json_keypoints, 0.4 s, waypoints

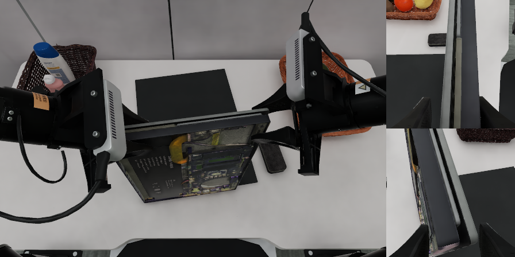R 207 -107 329, 21 70 -68, 98 -10 19, 43. L 181 79 336, 20 -69 -70, -98 -21 -7, 37. Camera -3 2 688, 49 0 -87, 0 -100 0
{"right": {"points": [182.2, -190.6, 410.7, 176.4, -103.4, 322.7, 237.7, -109.8, 334.6]}, "left": {"points": [157.6, 161.3, 419.3, 153.2, 72.7, 333.6, 208.9, 84.5, 337.6]}}

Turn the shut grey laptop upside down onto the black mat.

{"right": {"points": [204.6, -192.8, 407.7, 193.2, -99.7, 324.3, 264.8, -109.3, 335.9]}, "left": {"points": [178.4, 166.4, 410.6, 173.2, 71.6, 329.9, 237.9, 89.4, 332.7]}}
